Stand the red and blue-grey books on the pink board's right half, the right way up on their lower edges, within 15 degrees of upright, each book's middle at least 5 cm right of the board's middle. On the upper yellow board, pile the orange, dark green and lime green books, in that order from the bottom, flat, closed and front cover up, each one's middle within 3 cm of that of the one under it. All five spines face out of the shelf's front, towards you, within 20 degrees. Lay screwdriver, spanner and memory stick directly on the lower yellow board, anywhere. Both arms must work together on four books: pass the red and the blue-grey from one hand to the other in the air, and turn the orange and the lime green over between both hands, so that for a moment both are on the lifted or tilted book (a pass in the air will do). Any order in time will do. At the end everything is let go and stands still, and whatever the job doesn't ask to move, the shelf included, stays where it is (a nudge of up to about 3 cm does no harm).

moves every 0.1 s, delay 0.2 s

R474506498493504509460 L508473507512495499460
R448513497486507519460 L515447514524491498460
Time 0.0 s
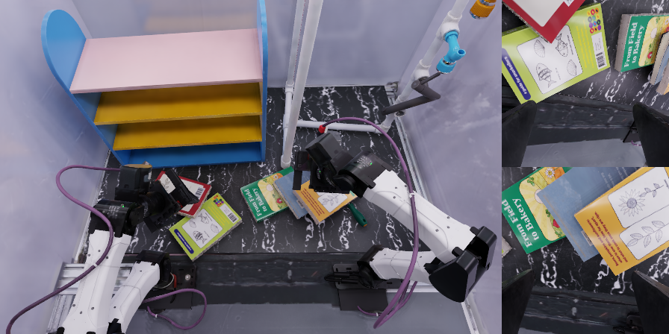C559 R539694351484584551598519500098 L449697335526582552577450541099

R424516496481505529471 L522420520537489494468
R409511496482501539500 L521405527544485489494
R403506500483501546500 L516403535547481486500
R401507501482502549500 L513403539549479484500
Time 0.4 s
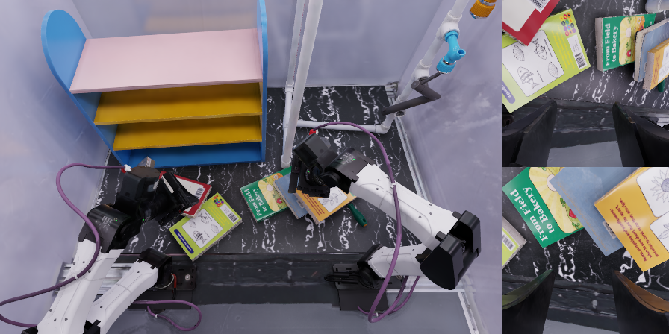C559 R525702350473589537594533491059 L456681336529566570577440524056

R400512507478505546500 L511398540550475483500
R400513512476506544500 L508391538551473481500
R403511521479504540500 L503402532542473481500
R407509528482500537500 L500418526532474484500
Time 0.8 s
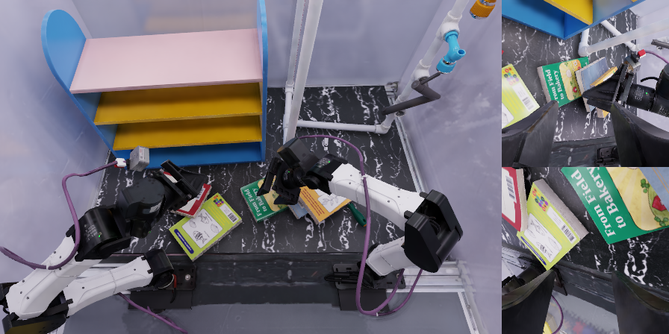C559 R501712350444580521576560475059 L464656343528525592567426499055

R413508537493492534500 L499436520523477488500
R416502546503484533500 L503444514519482491500
R427494548513481532500 L504452509516485493500
R441491544519479529500 L504457506514488493500
